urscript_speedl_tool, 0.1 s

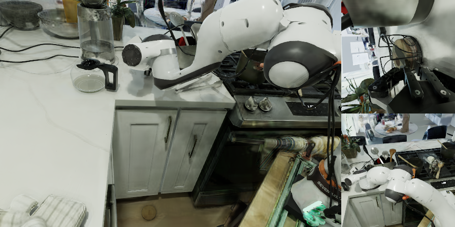R -22 409 884, 18 43 88, -8 90 -43, 19. Camera 445, 9 63 77, 99 -15 0

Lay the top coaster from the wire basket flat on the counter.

speedl(in_tool([0.000, 0.000, 0.000, 0.00, 0.00, 0.00]), a=5)
rq_move(255)
